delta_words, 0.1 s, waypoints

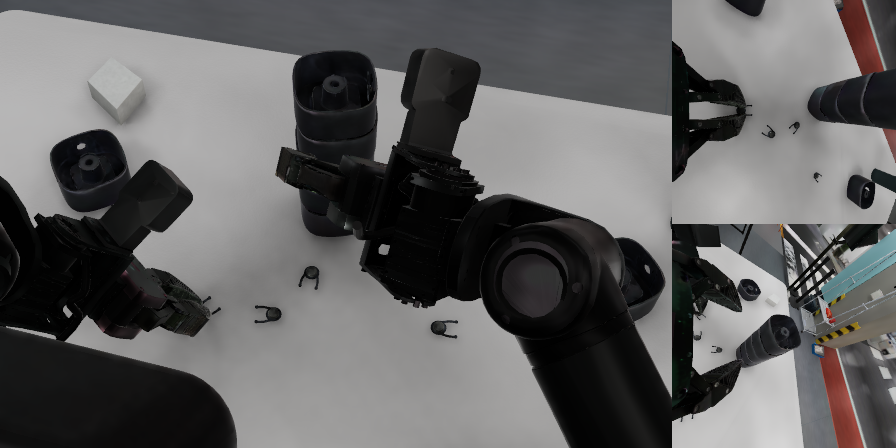R 2 759 582, -26 64 73, 93 37 0, 80. L -149 936 531, 41 85 33, 64 0 -77, 10. Camera 951, 0 83 56, 100 0 0

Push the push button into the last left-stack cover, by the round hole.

R right 10 down 30 near 40 tipnear 11 cw 4 tipleft 17 close 20 L up 4 near 4 tipaway 0 close 10
